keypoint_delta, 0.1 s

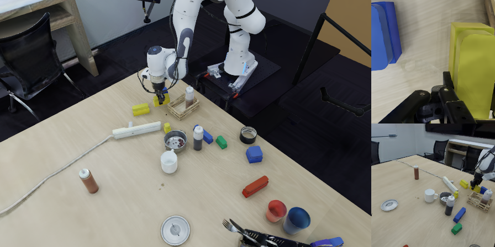R -148 1064 1087, 0 100 1, 38 1 -93, 32. Camera 1122, 0 76 65, 100 0 0

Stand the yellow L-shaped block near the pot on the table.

R492532498510500467487499526
